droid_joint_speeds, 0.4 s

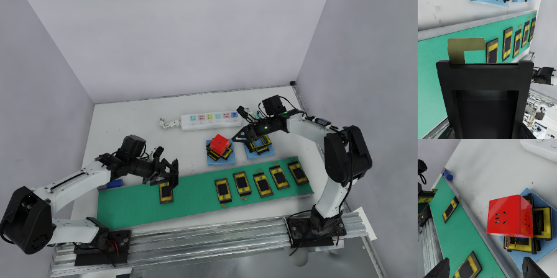R joints 20 104 70 -26 -52 -4, 343 -136 164, 3 85 -53, 65 -42 -64, 67. L joints -34 76 44 -24 42 -50, 192 134 158, -4 -78 -62, 6 -62 78, 57. Camera -180 -6 967, 55 -1 -84, -6 -100 -3

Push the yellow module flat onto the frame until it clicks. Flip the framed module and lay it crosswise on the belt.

[-0.04, 0.12, 0.26, -0.45, 0.28, -0.61, 0.28, 0.00, -0.13, 0.01, -0.51, -0.34, 0.17, 0.57]
